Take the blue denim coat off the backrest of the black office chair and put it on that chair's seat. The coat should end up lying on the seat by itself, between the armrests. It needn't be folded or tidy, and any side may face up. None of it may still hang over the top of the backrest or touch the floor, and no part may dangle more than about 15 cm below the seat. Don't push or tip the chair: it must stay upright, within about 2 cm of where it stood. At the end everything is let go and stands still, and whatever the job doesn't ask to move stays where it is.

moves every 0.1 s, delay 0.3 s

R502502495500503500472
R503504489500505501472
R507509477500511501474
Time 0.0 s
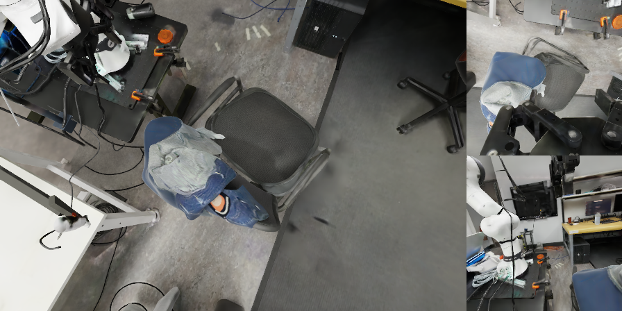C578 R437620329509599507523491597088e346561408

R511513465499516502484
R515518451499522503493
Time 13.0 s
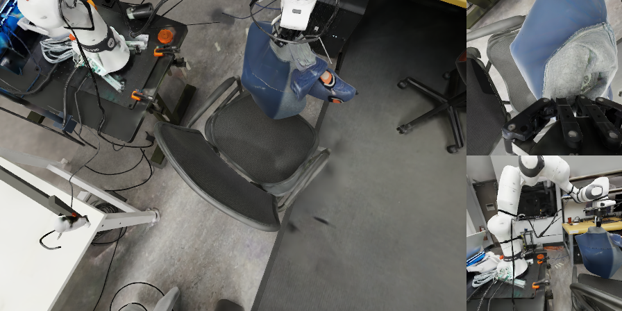C578 R544680381502600499584499555014e431572397

R505565496501501501490
R497562487
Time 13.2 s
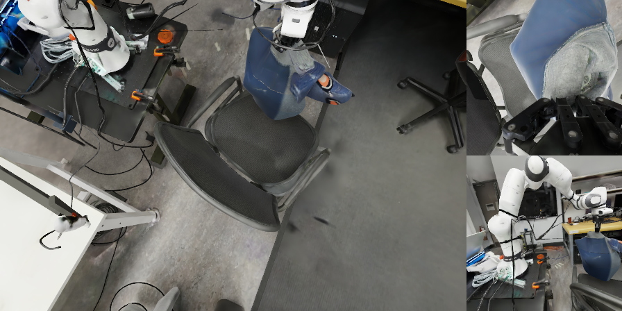C578 R545689384502600499584499555014e435576398

R488555477502501502490
R482549469502500502490
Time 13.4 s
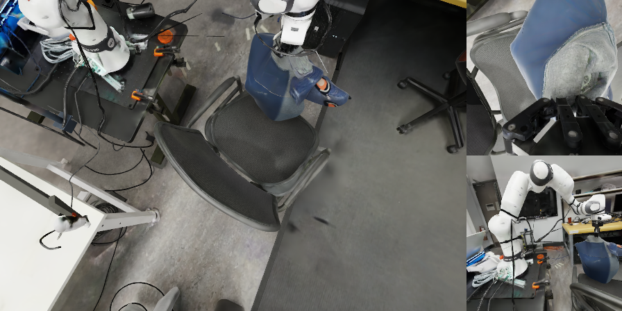C578 R548703386502600498584499555014e441582398

R474539462503499503490
R467536459503499503490
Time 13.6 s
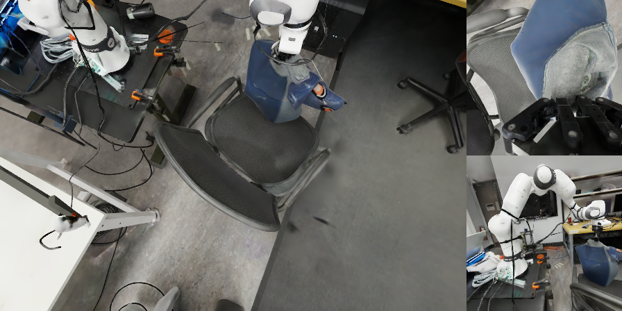C578 R548710386501600498584500555014e444585398

R461530457503499503490
R458524458503498503490
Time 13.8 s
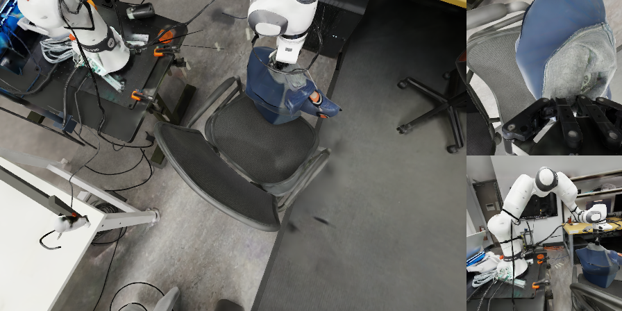C578 R546718381501600498585500553015e446589396

R456522459503498503490
R456522461503498503490
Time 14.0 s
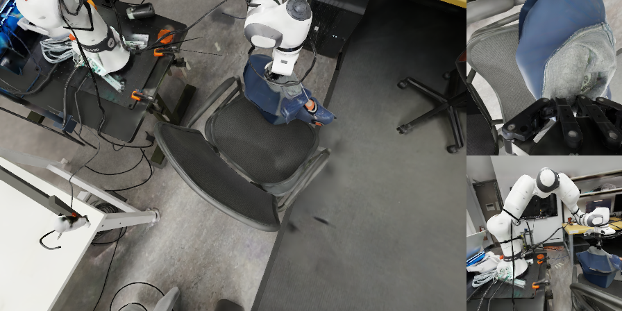C578 R542724374499600499585501553015e447590393

R455524464503498502490
R456526466503498502490
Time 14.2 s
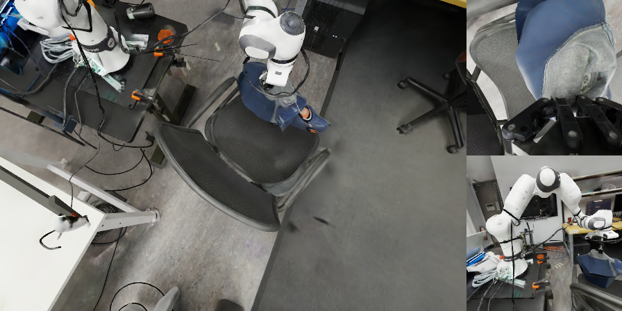C578 R538727367499600499585501553015e447591390

R457530469503498502490
R459532472502498502490
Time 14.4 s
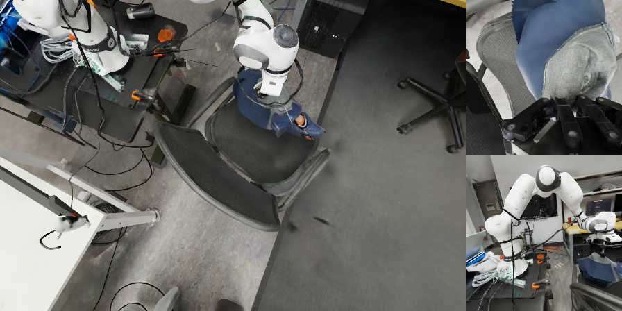C578 R533730360498600500585502553015e446591387

R464535478502498502490
R468536484502498502490
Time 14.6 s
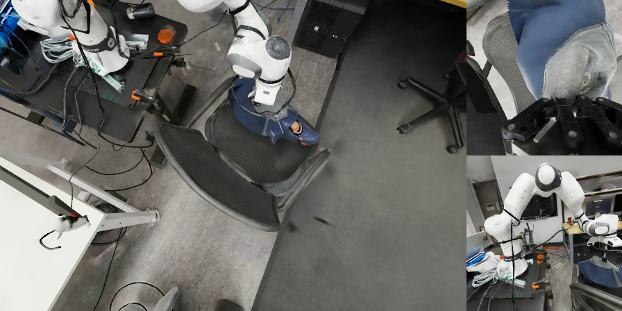C578 R529733354498600500585502553015e446591384

R473535491503498502490
R477536497503498501490
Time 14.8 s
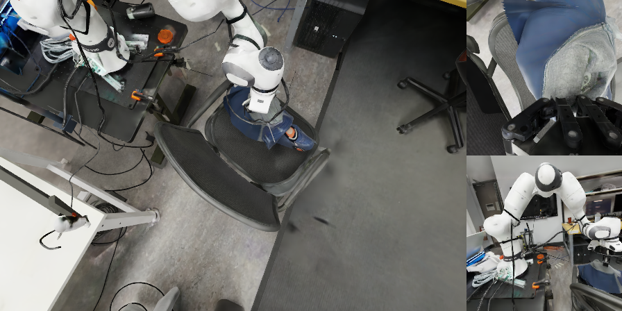C578 R525736350498600500585502553015e446592382

R481534502503498501490
R483532505503498501490
